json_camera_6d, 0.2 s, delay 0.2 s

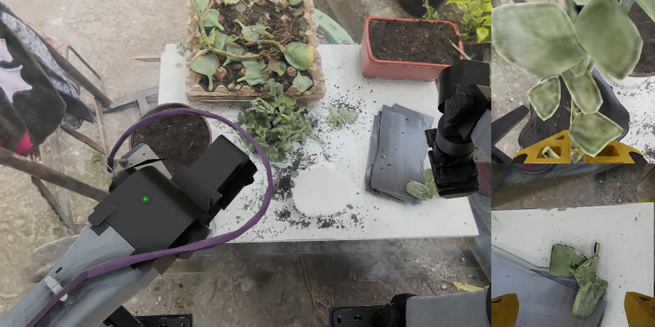R 379 8 670, 40 33 86, 3 93 -37, 70. L -114 64 545, -26 -1 97, 74 -64 20, 4. Camera 719, 2 -35 -94
{"right": {"position": [0.379, 0.008, 0.670], "rotation": [0.918, -0.171, -0.358, 0.030, 0.929, -0.368], "gripper": 0.070}, "left": {"position": [-0.114, 0.064, 0.545], "rotation": [-0.617, -0.768, -0.171, 0.742, -0.641, 0.197], "gripper": 0.004}}

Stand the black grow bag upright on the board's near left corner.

{"right": {"position": [0.379, 0.007, 0.669], "rotation": [0.918, -0.170, -0.359, 0.029, 0.930, -0.366], "gripper": 0.071}, "left": {"position": [-0.113, 0.068, 0.563], "rotation": [-0.609, -0.775, -0.168, 0.752, -0.632, 0.189], "gripper": 0.003}}
